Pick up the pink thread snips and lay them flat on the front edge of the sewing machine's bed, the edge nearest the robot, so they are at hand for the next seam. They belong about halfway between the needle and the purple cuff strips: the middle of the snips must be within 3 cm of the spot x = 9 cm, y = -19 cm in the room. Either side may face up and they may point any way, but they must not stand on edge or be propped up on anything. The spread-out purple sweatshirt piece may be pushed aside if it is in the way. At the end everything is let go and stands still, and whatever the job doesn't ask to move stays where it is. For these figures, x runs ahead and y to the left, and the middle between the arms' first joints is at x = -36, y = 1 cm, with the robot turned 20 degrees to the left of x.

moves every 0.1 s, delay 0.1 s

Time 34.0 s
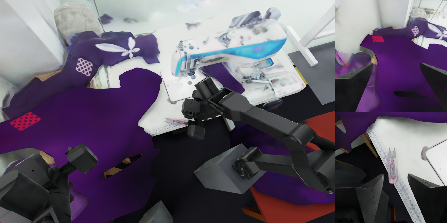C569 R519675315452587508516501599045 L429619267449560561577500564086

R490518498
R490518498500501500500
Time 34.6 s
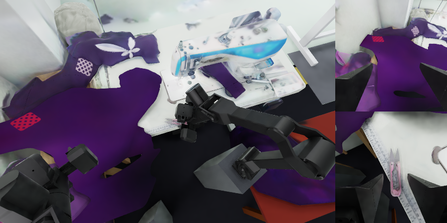C569 R514684315452587508517500599045 L429619267449560561577500564086

R498504500
hold
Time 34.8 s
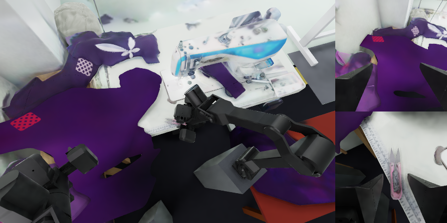C569 R513685315452587508517500598045 L429619267449560561577500564086

hold
hold
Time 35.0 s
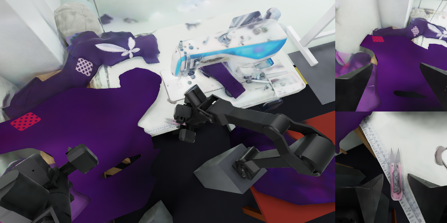C569 R513685315452587508517500598045 L429619267449560561577500564086

hold
R500500500500500500462
R500500500500500500462
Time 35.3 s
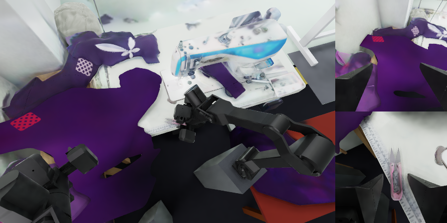C569 R513685315452587508517500598031 L429619267449560561577500564086

R500500500500500500477
R500500500500500500493
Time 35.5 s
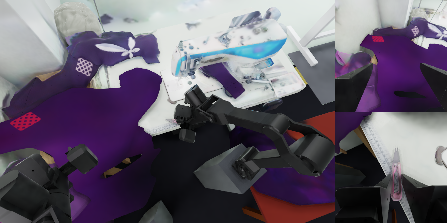C569 R513685315452587508517500598015 L429619267449560561577500564086

R500500500500500500493
R500500500500500500493
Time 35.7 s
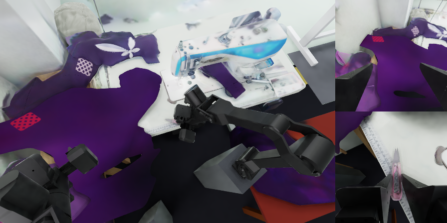C569 R513685315452587508517500598015 L429619267449560561577500564086

R502493502501503500490
R505485504501506499490
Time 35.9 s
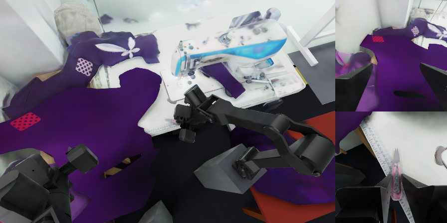C569 R514685315452587509518500598015 L429619267449560561577500564086

R516483516500516500490
R527484526500525500490
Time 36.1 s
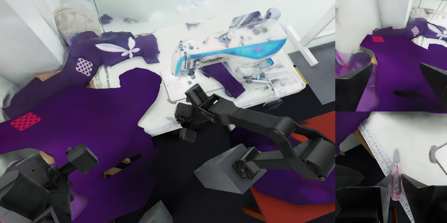C569 R516681317453588513527500596015 L429619267449560561577500564086

R538492537500530500490
R542497542500530500490
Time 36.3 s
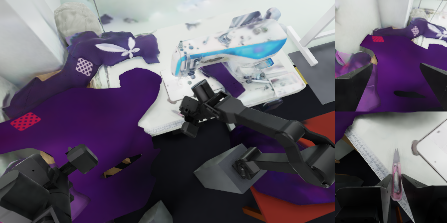C569 R523679324458588523547499588015 L429619267449560561577500564086

R544500546500530500490
R543500546501530500490
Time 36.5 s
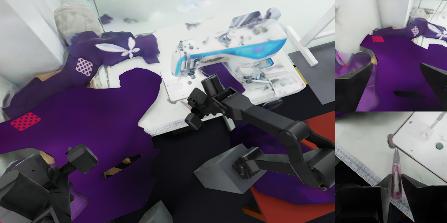C569 R532679333463588531564499577015 L429619267449560561577500564086

R538502543501531500490
R534505539500530500490
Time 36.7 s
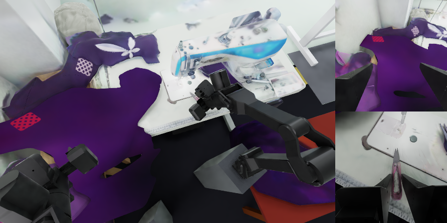C569 R540680341471587539579498561015 L429619267449560561577500564086

R520505527500522500490
R509504517500513500490
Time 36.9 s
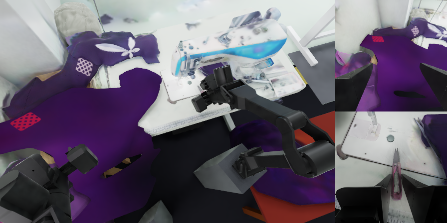C569 R546681347479588544589498546015 L429619267449560561577500564086

R502502507500505500490
R501500503
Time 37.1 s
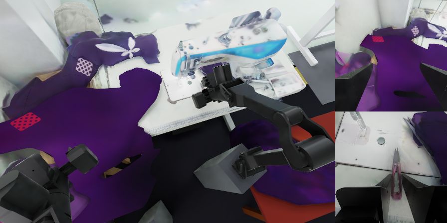C569 R546682349481588544590498543015 L429619267449560561577500564086

hold
hold
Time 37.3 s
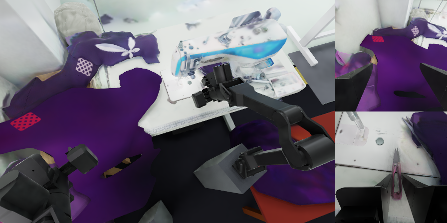C569 R546682349481588544590498542015 L429619267449560561577500564086

hold
R499501503
R498503505
R497505509
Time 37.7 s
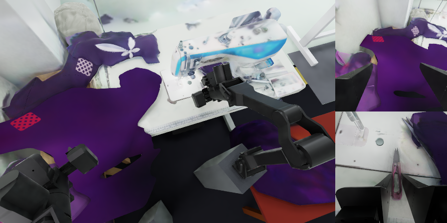C569 R546682350481588544591498542015 L429619267449560561577500564086

R497507511
R498506508
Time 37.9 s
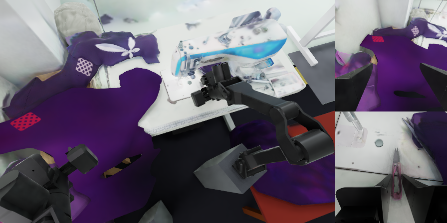C569 R545684352481588544591498542015 L429619267449560561577500564086

R499505504
R500502502
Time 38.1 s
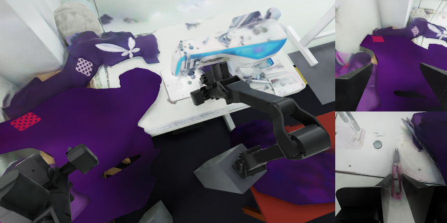C569 R545685352481588544591498542015 L429619267449560561577500564086

hold
hold
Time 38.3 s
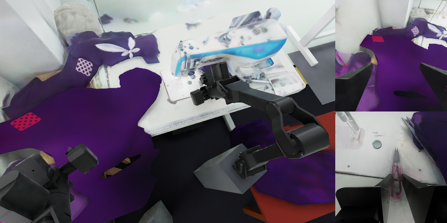C569 R545685353481588544591498542015 L429619267449560561577500564086

hold
hold
R500500500500500500535
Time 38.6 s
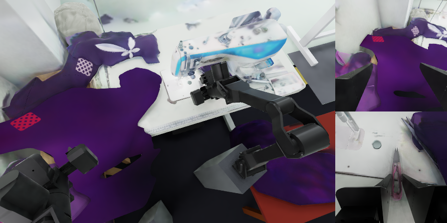C569 R545685353481588544591498542015 L429619267449560561577500564086

R500500500500500500535
R500500500500500500527
